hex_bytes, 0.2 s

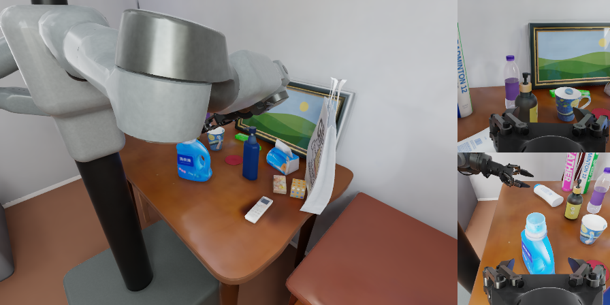R -54 335 726, -49 66 57, 75 -2 66, 89. L -341 403 1014, 81 28 51, 53 -1 -85, 89. Camera 614, 0 51 86, 100 0 0

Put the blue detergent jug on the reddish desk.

8B58A19139F07F564B000800800800800800800000
